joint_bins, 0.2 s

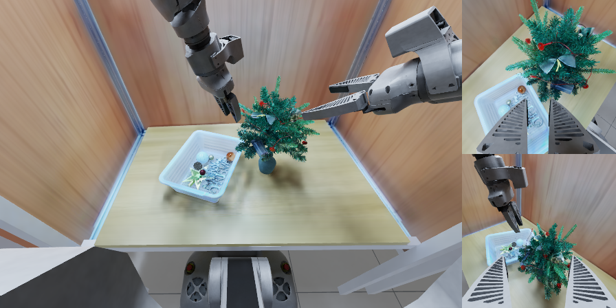R joints -98 -71 65 -143 89 -69 15, 291 -188 451, 63 52 -57, 71 -69 14, 119. L joints -65 28 132 -99 -128 49 0, 398 26 348, 24 -29 -93, -76 -65 0, 42. Base. Head 0 44. Camera -114 27 679, 71 0 -70, 0 -100 -1

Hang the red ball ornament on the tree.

128 128 128 128 128 128 128 253 133 136 131 120 144 124 125 94 128 128 128 128 128
